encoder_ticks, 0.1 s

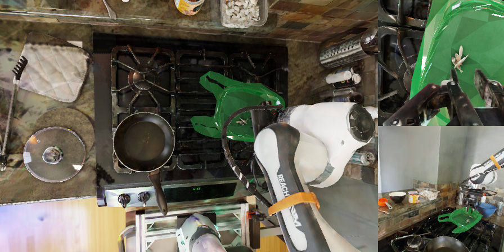R joints -20 -7 1 -137 3 131 59, 454 -153 147, 0 2 -100, 99 16 1, 28. Camera 452 209 770, -1 -21 -98, 0 -98 21
1816,1968,2060,487,2082,3535,2718,28

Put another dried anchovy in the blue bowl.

1819,1973,2068,485,2066,3547,2750,28
